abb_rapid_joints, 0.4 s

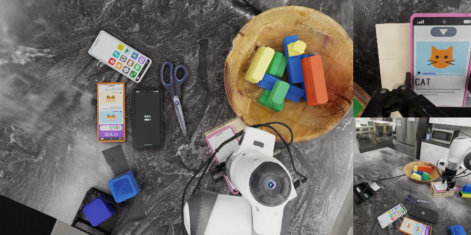R joints 19 -16 -15 -147 -5 131 -34, 421 31 79, -2 0 -100, -65 76 1, 76. Camera 499 204 972, -1 -1 -100, 25 -97 0
MoveAbsJ [18.6,-15.6,-14.7,-147.0,-4.9,131.2,-33.9], vmax, fine, tool0;
g_MoveTo 76.1;

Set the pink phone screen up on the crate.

MoveAbsJ [18.7,-13.9,-15.4,-146.0,-4.8,132.9,-35.8], vmax, fine, tool0;
g_MoveTo 35.9;
